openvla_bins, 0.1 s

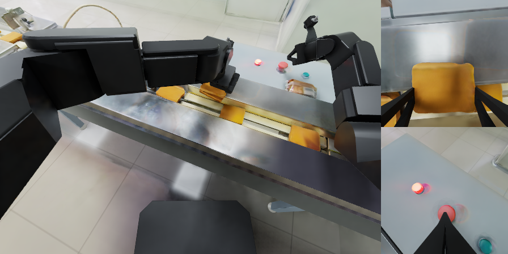R 395 -278 612, -20 -22 96, 96 -25 14, 0. L 86 -142 533, 16 22 96, 88 40 -24, 86. Base. Camera 458, 0 -51 -86

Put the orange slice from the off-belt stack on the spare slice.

128 128 128 128 128 128 0 128 128 128 128 128 128 215 128 128 128
